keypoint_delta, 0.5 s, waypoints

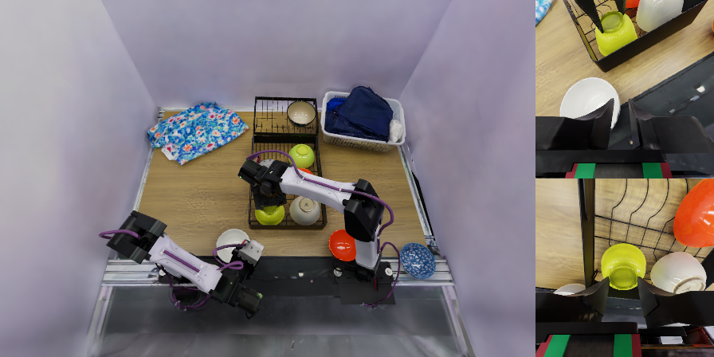R 12 856 381, -4 95 31, 98 -2 21, 55. L -53 882 215, 38 44 81, 87 12 -48, 29. Camera 949, 1 87 49, 100 -1 0

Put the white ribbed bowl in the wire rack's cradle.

R499504500478498497511500504 L495507501474497514526504486
